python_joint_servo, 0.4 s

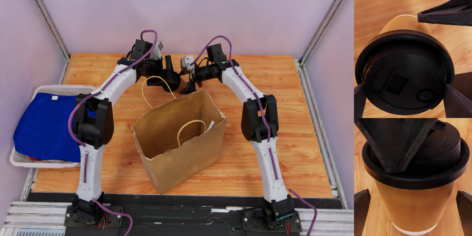R joints 19 146 130 -35 -57 -61, 525 11 100, 5 91 -42, 97 6 24, 85. L joints -17 128 111 -31 22 -22, 514 67 122, 48 -55 -69, -21 -83 52, 71. Camera -162 11 959, 51 2 -86, 2 -100 0
right.servo_j([0.337, 2.543, 2.269, -0.611, -0.999, -1.062])
right.gripper.move(0.085)
left.servo_j([-0.302, 2.227, 1.932, -0.539, 0.388, -0.386])
left.gripper.move(0.071)

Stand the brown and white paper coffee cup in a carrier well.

right.servo_j([0.366, 2.580, 2.303, -0.541, -0.974, -1.008])
right.gripper.move(0.086)
left.gripper.move(0.060)
